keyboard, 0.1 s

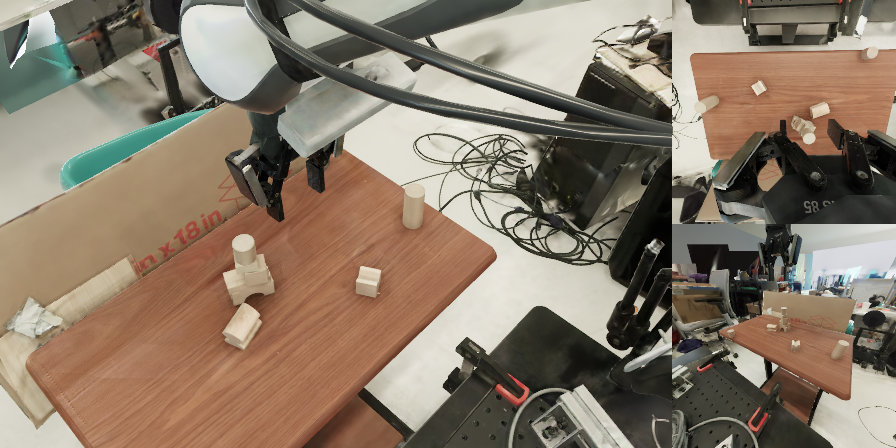R -44 497 477, 4 100 -4, -71 0 -70, 57. Camera 736, 0 75 66, 100 0 0

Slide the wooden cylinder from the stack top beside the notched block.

> a7 f10 w4
